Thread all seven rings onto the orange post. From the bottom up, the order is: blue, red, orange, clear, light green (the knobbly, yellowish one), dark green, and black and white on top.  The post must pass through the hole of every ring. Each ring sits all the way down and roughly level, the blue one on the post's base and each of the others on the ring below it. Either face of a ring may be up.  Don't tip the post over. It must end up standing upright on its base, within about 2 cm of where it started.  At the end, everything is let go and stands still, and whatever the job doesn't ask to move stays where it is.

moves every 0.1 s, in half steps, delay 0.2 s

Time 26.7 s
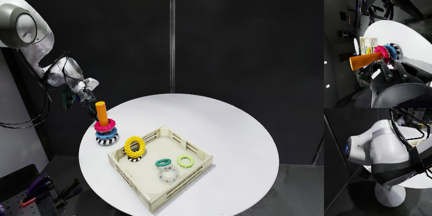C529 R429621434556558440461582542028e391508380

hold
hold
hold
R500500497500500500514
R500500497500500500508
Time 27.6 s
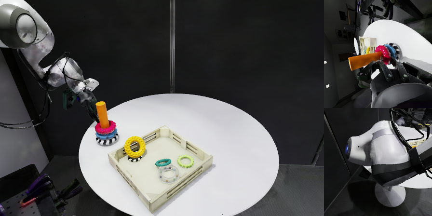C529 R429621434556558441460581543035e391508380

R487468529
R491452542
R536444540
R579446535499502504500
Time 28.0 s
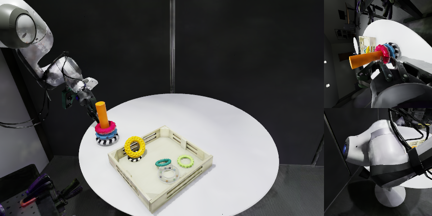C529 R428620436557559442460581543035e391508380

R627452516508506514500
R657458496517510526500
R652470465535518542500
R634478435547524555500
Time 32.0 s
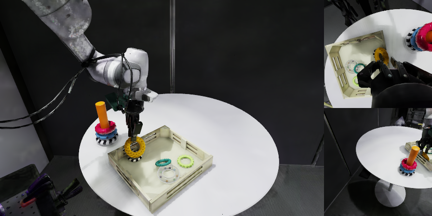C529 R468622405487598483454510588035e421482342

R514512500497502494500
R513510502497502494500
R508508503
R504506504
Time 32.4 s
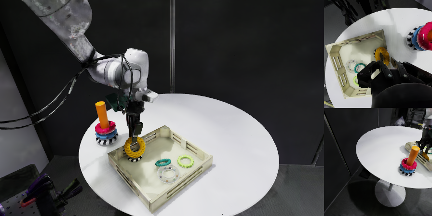C529 R469623404489598482455511589035e421482343

R503502506
R504500504
R504498504
R504498501
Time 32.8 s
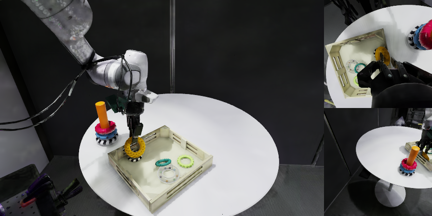C529 R470624405490598482455512589035e421482343

hold
hold
hold
hold
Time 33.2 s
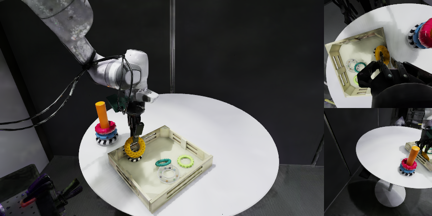C529 R470624405490598482456512589035e422483344

hold
hold
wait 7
R499500499500500500464
R499500499500500500464
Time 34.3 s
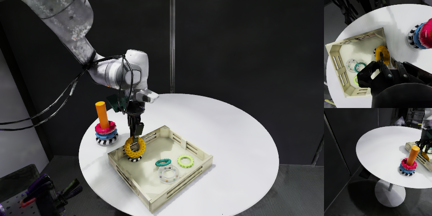C529 R470623405490598482456512589035e422483344

R499500499500500500467
R500500500500500500476
R500500500500500500484
R500500500500500500484
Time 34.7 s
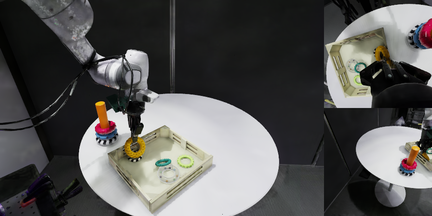C529 R470623405490598482456512589016e422483344

R500486500500500500484
R500472500
R493440504499498496490
R483410508496496493490
R453382523485488479490
R424364537475482466490
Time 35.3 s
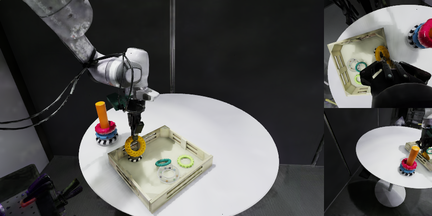C529 R471621405490598481455513589016e420482343

R397354552464476454490
R383352560460474450490
R383358563454472444490
R391366563450472443490
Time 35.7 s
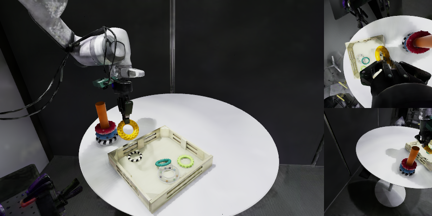C529 R461603411508594467449533580016e409476344

R417402561450476445490
R438436560451478450490
R452482566455484460490
R456516570460488467490
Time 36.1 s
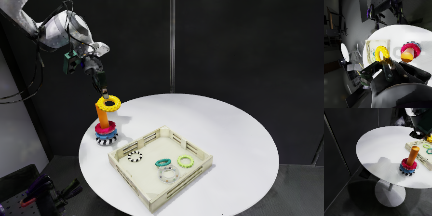C529 R443581419541575448453566558016e396475350

R452540574471494478490
R446550577482498487490
R455554563492502494490
R469552549
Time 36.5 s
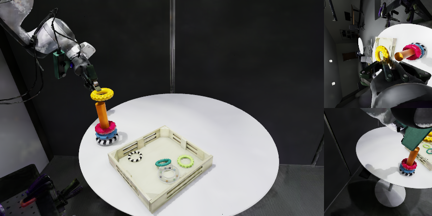C529 R435579427558555439462584540016e392485364

R485546531
R497542520
R500528511
R498518510
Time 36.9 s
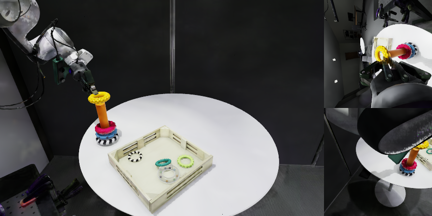C529 R430586433559552438464586537016e390494372

R497512508
R496508507
R496508507
R494508506
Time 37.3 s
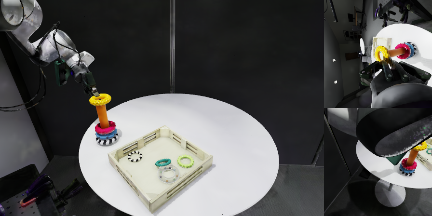C529 R430588434558552437464586538016e391496373

R496508504
R497508503
R499506501
R499504501
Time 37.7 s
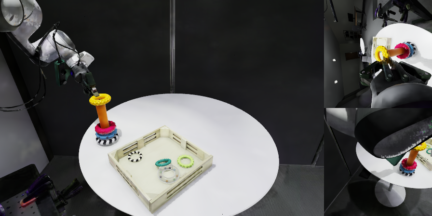C529 R430588434558552437465586538016e390497373

hold
hold
hold
hold
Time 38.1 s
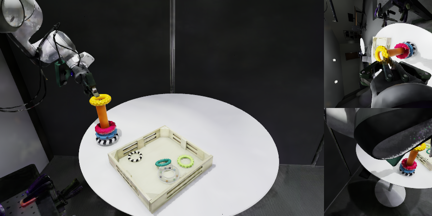C529 R430589435558552437465586538016e390497374

hold
R497510497
R497518497
R497526497
R499532499
R501538499
R501542499
R501556499
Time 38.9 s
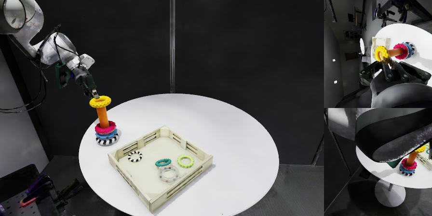C529 R429592434558552437464586537016e390498375

R501568499
R501578499
R500582497
R501582499
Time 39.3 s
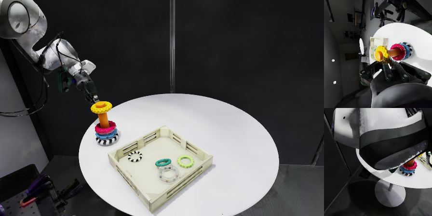C529 R430599434558552437464586537016e391501377

R503578500
R503562503
R503546506
R503526506
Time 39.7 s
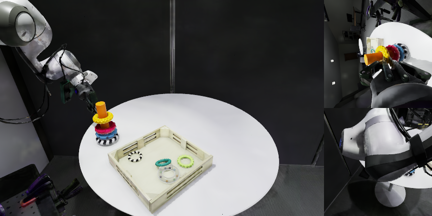C529 R429613433557552437464586537016e391507379

R504512507
R504504507
R504502507
R503502506
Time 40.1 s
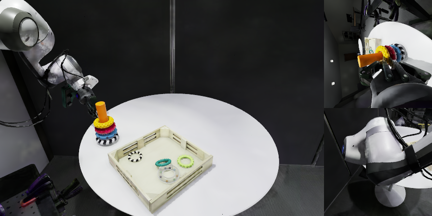C529 R429616433557552436464586537016e391510381

R501502504
R503502503
R503502503
hold
hold
